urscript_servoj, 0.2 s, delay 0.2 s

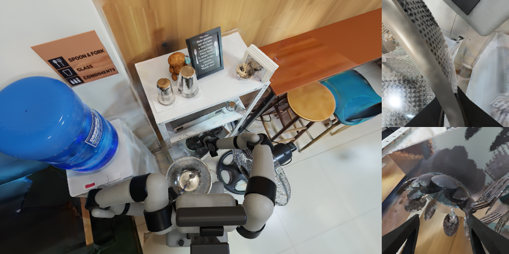R joints -65 14 -114 -78 -69 0 -53, 429 -91 -504, 54 -24 -81, -19 90 -39, 54. L joints -19 69 -109 -116 -77 43 -16, 97 154 -544, 35 -20 -91, -54 75 -38, 11. Camera 36 56 680, 36 -2 -93, -3 -100 1
servoj([-1.1333, 0.2444, -1.9924, -1.3527, -1.2129, 0.0008, -0.9256]) # right
rq_move(102) # right
servoj([-0.3374, 1.2057, -1.9100, -2.0198, -1.3455, 0.7466, -0.2835]) # left
rq_move(224) # left

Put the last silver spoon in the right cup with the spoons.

servoj([-1.1888, 0.3554, -1.9540, -1.4088, -1.1005, -0.2271, -0.6513]) # right
rq_move(95) # right
rq_move(255) # left
